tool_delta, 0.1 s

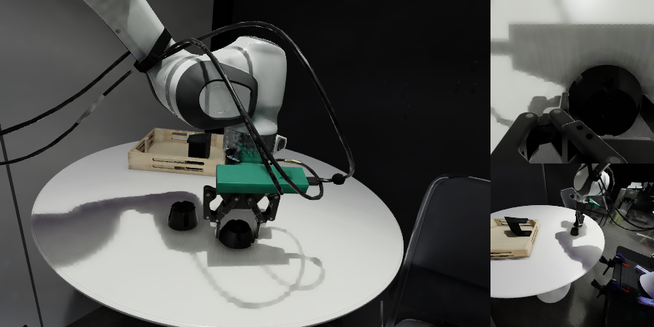R 22 309 418, 0 100 2, -99 1 -15, 72. Camera 319, 4 36 93, 99 -12 0

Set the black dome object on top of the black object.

R497508467499502523460
